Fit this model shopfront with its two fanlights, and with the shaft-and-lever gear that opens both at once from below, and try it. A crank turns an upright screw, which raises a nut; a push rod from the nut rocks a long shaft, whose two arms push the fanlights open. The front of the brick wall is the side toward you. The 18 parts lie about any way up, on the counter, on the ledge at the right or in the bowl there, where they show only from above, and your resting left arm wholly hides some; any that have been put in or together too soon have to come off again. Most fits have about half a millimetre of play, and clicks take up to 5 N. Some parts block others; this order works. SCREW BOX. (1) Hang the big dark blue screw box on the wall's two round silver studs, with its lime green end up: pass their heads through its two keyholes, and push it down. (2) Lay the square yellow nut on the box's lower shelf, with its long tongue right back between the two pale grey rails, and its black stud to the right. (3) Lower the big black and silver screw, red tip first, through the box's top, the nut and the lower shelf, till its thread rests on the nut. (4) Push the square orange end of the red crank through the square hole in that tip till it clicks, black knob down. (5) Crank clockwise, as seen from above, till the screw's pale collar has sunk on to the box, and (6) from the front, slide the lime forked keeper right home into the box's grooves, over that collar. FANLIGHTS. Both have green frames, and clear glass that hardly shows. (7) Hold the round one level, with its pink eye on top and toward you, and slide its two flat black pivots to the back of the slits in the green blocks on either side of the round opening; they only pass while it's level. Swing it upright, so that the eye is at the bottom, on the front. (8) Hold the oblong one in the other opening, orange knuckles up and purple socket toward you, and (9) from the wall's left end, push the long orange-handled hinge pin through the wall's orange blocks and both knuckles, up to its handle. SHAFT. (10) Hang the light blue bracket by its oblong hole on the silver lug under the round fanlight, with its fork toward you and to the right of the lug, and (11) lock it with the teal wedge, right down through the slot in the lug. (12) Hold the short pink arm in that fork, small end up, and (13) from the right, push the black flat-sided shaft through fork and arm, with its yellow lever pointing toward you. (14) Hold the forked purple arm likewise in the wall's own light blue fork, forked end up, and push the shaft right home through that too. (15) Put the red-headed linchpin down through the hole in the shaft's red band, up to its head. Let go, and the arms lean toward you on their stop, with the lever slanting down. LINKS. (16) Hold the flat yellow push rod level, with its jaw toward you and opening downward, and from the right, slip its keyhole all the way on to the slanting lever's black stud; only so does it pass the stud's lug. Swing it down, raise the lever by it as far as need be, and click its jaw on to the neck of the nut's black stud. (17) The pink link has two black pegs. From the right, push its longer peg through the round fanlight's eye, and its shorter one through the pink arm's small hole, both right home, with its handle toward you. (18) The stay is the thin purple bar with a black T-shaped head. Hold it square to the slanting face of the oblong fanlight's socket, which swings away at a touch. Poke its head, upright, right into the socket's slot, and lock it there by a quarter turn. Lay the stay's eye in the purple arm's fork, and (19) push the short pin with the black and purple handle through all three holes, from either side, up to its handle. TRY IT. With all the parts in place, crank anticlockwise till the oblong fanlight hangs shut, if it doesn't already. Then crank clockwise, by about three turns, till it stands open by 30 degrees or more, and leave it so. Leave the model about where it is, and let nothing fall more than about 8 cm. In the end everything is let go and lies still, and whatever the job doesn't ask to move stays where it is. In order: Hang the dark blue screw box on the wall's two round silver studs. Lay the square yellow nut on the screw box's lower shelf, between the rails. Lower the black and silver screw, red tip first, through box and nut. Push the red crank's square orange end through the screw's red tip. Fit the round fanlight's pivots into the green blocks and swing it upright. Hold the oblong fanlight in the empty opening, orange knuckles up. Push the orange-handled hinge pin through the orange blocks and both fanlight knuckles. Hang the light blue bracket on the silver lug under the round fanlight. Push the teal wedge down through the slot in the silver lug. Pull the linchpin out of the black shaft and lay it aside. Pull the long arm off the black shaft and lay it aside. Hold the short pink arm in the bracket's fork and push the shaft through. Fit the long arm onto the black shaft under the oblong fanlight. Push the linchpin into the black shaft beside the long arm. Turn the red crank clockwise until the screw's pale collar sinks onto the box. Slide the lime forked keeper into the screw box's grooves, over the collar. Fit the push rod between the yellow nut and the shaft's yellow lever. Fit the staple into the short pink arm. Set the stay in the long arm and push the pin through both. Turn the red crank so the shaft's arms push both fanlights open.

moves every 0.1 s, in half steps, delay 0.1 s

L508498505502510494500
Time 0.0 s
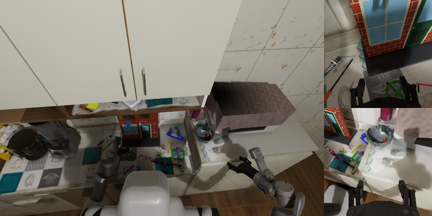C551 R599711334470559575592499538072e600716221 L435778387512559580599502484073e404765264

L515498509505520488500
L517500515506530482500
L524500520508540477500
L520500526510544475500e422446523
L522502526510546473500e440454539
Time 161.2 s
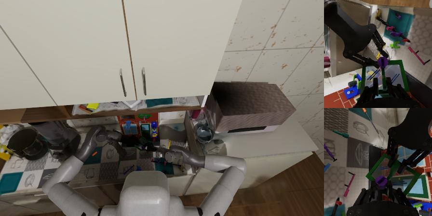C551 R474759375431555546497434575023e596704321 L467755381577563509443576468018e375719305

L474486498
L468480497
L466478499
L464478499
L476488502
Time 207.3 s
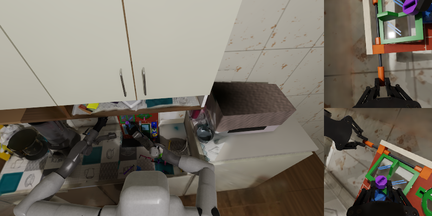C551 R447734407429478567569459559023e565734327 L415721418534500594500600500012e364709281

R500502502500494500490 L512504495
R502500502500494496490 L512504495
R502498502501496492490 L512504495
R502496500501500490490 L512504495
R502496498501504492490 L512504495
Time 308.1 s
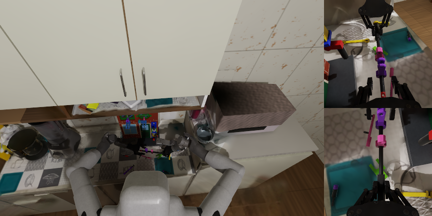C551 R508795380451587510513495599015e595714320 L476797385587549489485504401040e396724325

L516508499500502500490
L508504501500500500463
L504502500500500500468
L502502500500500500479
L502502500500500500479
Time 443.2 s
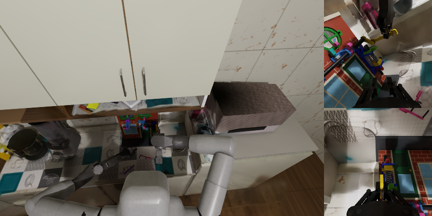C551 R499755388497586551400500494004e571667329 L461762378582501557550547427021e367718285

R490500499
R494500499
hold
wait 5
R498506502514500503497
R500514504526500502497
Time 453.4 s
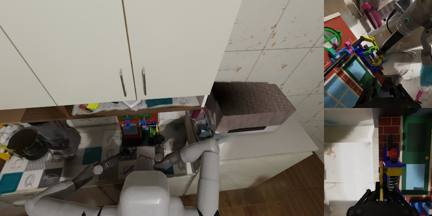C551 R498767408494535594400499493005e562691338 L461762378582501557550547427021e367718285

R498504496500500500490
R497506494
R496506496
R498506498
R500504502
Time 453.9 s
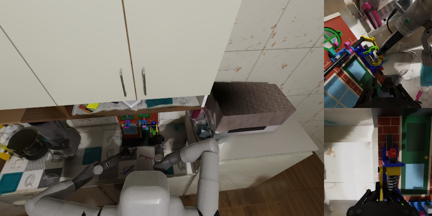C551 R498766407494534594400499494004e562691338 L461762378582501557550547427021e367718285

R500504504
R499502506
R499502508
R499498508
R500494504
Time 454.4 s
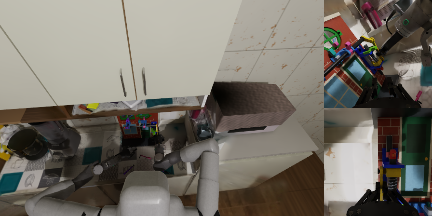C551 R498767408493535593400500493004e562691338 L461762378582501557550547427021e367718285

R500498504
R500504504
R500502504
R500498502e506510499
R499496506e506508499
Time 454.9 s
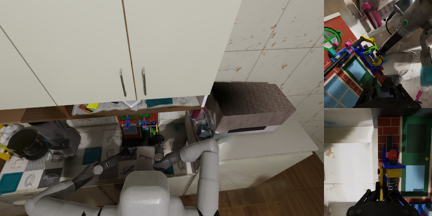C551 R498767408494535593400500493004e562692338 L461762378582501557550547427021e367718285

R499498510
R501492512
R503488516504502500497
R503488514
R501490510
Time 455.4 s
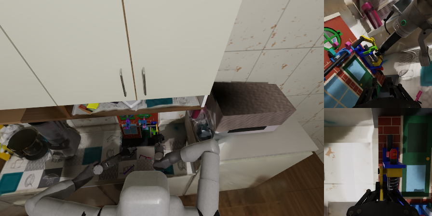C551 R498767409494535593400500494004e563692338 L461762378582501557550547427021e367718285

R501492508
R501492508
R501492506
R501492506
R501494506
R502496504
R500496504
R500496504
R500496504
R500496504
R500496504
R500496504
R500496504
R500496504
R500496504
R500498502
R500500500
R500500500500500500514
R500500498500500500506
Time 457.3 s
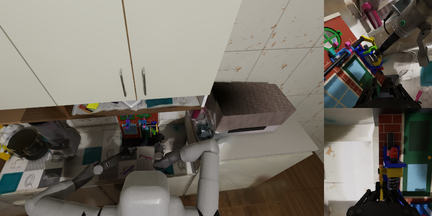C551 R498766410495534594400500494006e562692338 L461762378582501557550547427021e367718285

hold
R501506494
R501504488
R502504482
R500500474
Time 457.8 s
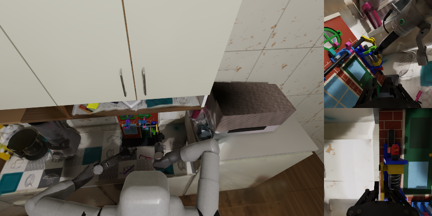C551 R498764410495533594400499495009e563691338 L461762378582501557550547427021e367718285

R501498468
R501498466
R501498466
R502502478
R501506490
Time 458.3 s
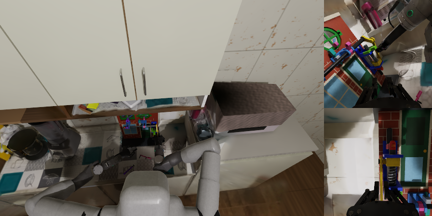C551 R498762403495533594400499495009e563689338 L461762378582501557550547427021e367718285

R502508494
R501508494
R501508494
R501508494
R501508494
R500506496
R500504498
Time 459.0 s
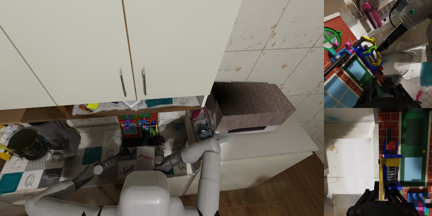C551 R498763403495534594400499494009e563689338 L461762378582501557550547427021e367718285

hold
hold
hold
R497506494495500510517 L490502505498506504500
R493510489492502519517 L481504510493514507500
R489516483485506535511 L462504525493520513500
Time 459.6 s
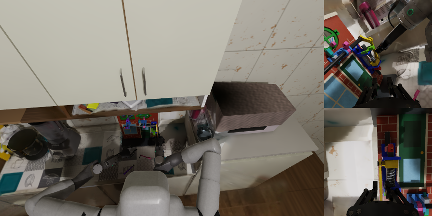C551 R498764402493536593400493495024e566692337 L460763378586505552544546423021e367717286

R484522477480506546500 L449506532491526517500
R488522475480510550500 L451504534493524515500
R490526475478512552500e550548480 L457500533495520514500
R490526473478512552500 L470500524495516510500
R494524475478514550500 L476498520497510508500
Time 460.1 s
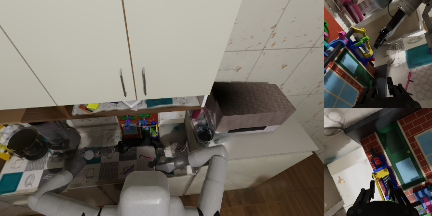C551 R494770396482547586411454506026e576701334 L451765383593518532522543412021e368717291

R496528474476514550500 L487500511498504504500
R498528474474516550500 L493498507
R502530472474518548500
R500528472476518548500
R503532470474520548500
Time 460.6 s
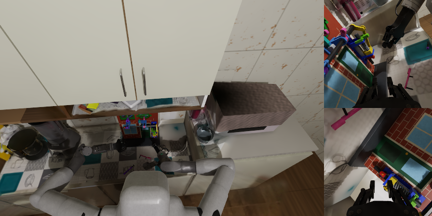C551 R493777389469554578442424530026e588717324 L449765384593521529518542411021e369717294

R503532470472520546500
R503532470472520546500
R504532472472520546500e522566430
R507534470470522544500e516562429
R507534470470522544500
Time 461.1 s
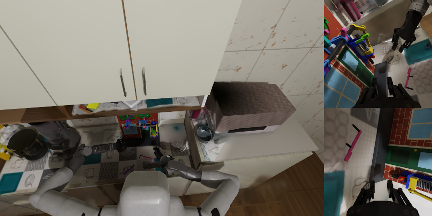C551 R492785381458558570485419557026e595734308 L449765385593521529518542411021e369717294

R502532472470522544500
R506534474470522544500
R506534476468522541500
R508536479467524539500
R501530484468524541500
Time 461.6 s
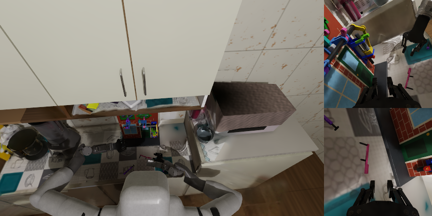C551 R492793373446557562531445578026e596745292 L448765385593521529518542411021e369717294

R497530486468522541500
R497530492469522539500
R496526496467520537500
R494520501471518534500
R493516509476516528500
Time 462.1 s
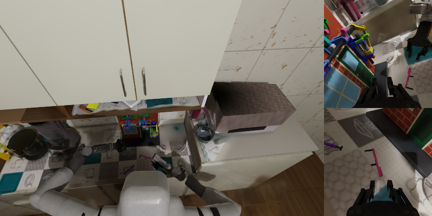C551 R490799370437553557556481580026e594751283 L448765385593521529518542411021e369717294

R485520515485510517500
R482520523496504506500
R487512515
R497502508
hold
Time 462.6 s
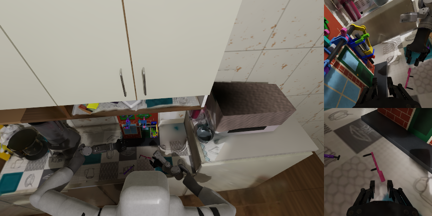C551 R486802373435551555562495578026e588755283 L448765385593521529518542411021e369717294

hold
R491508511504500498500
R482514519506500499500
R478518518506500501500
R480518520508500501500
R485514515
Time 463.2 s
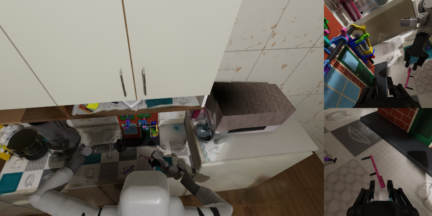C551 R482805376435548558562491578026e585757284 L448765385593521529518542411021e369717294

R491510509
R497506508500500498493
R500506504500500498493
R500506502498500498477
R500506502498500500480
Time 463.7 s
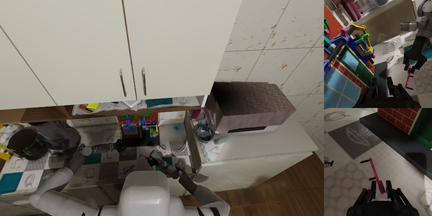C551 R481806378435548558562490578009e583758286 L448765385593521529518542411021e369717294

R500504502500500500491
R500504502500500500492
R500504502500500498492
R502504500500500498492
R502504500
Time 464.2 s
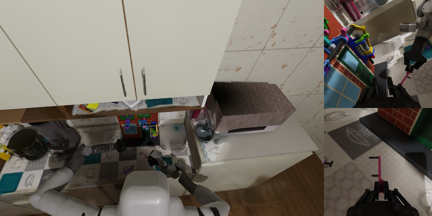C551 R480806378434548558562490578009e583758286 L448765385593521529518542411021e369717294

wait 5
R502486500
R502468500
R498442498503502508492
R494420498509504515492
R503398490514510523492
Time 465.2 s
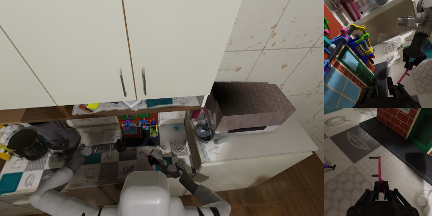C551 R481798377434546560564491577009e585757284 L448765385593521529518542411021e369717294

R513374489517514532492
R526366496514516529492
R538364505510518523492
R541360515508522519492
R541360519508524519492
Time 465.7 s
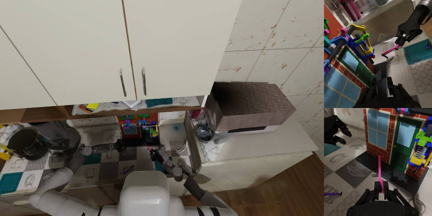C551 R488767378438525575577499564009e587757277 L448765385593521529518542411021e369717294

R534358531511532517492
R527362540509538513492
R498386550511544511492
R479410560515552507492
R456458550510544505492
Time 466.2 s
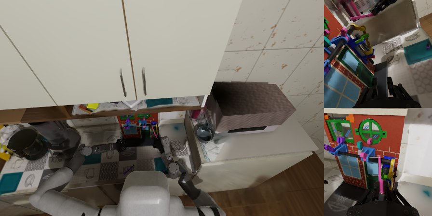C551 R495742389467515593594501533009e575763279 L448765385593521529518542411021e369717294

R450486544508538503492
R459504537504528500492
R465508529502516500492e453492538
R482508529502508500492e489490537
R486506527
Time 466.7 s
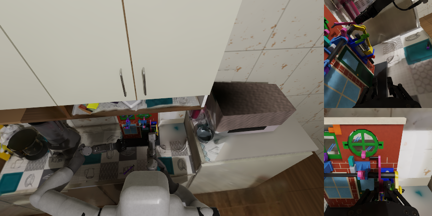C551 R486741399494511599600499506009e550767289 L448765385593521529518542411021e369717294

R495500516
R498494504
R498490500
R498490500
R498492500
R498492500
R500494500
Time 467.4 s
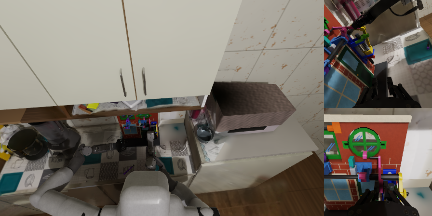C551 R485742402494511599600499506009e550766292 L448765385593521529518542411021e369717294

R500494500
hold
hold
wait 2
R500500500500498502492
R498500500500496504492
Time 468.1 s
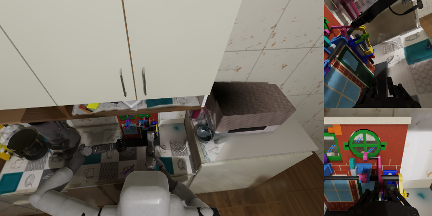C551 R485742402493510599600500507009e550766292 L448765385593521529518542411021e369717294

hold
Re509498507
Re507498507
hold
hold
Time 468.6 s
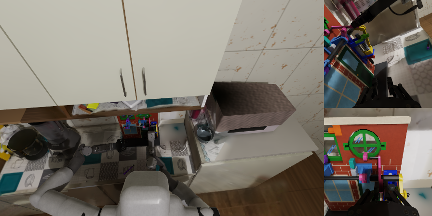C551 R485742402493510599600501507009e551765293 L448765385593521529518542411021e369717294

hold
hold
hold
hold
hold
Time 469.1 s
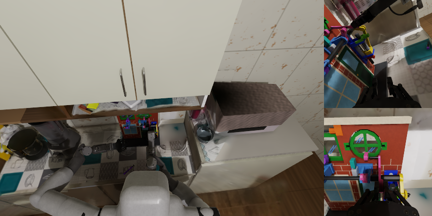C551 R485741402492510599600501508009e551765293 L448765385593521529518542411021e369717294

R496500502
R494500501
R492502501
R492502499
R492500499e508492519
R494498499e512490521
R496498500
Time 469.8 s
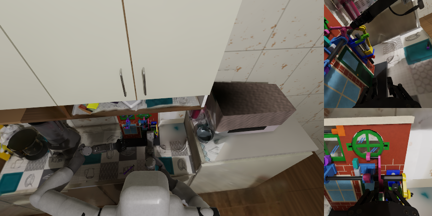C551 R483741401492510599600502508009e551765294 L448765385593521529518542411021e369717294

hold
hold
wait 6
R498500500506500501492
R498500500512502501492
R498502498514502501492
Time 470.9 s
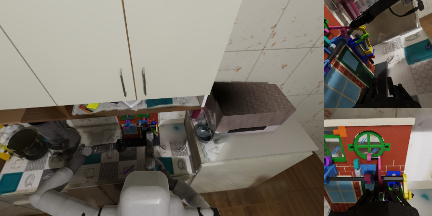C551 R483742401493506600600501507009e553764296 L448765385593521529518542411021e369717294

R500502496514500501492
R500502498512500501492e518496506
R500502498512500499492e515494507
R498500498508500499492
hold
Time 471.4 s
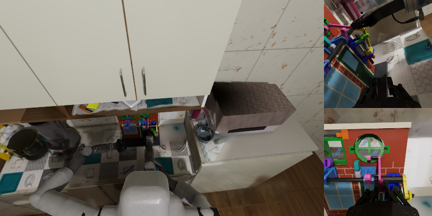C551 R483742401493495600600501507009e555764296 L448765385593521529518542411021e369717294

hold
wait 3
R494500499
R490500499
R490498499
R492498497
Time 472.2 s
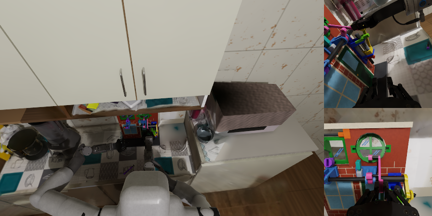C551 R481742401493495600600501507009e555764296 L448765385593521529518542411021e369717294

R494500499
R494500499
R496500500
hold
hold
